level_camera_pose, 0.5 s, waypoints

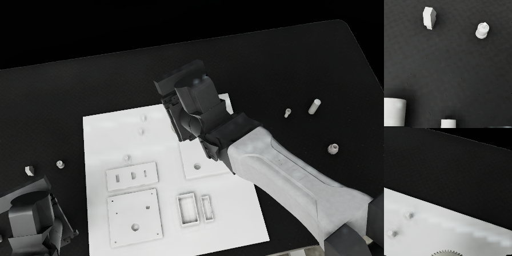R -17 660 352, -37 66 66, 86 -2 51, 30. L -287 745 141, -31 76 57, 88 1 47, 12. Camera 763, 0 89 46, 100 0 0
R496665338463566566586498551030 L428686285469576557588501547012

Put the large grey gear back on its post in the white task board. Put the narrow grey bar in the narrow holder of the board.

R470666343451565557575500566000 L428686285469576557588501547000
